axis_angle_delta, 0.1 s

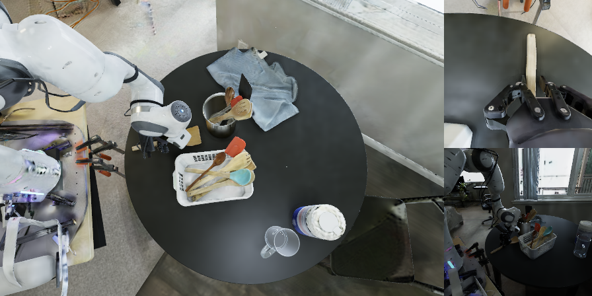R 391 77 21, -46 11 -88, -1 99 12, 37. Camera 593 -284 938, 7 28 -96, 97 -23 0

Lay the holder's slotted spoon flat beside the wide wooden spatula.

position: -0.2 -0.2 0.5; rotation: -0.90 -0.06 -0.43 0.4; gripper: 3.6
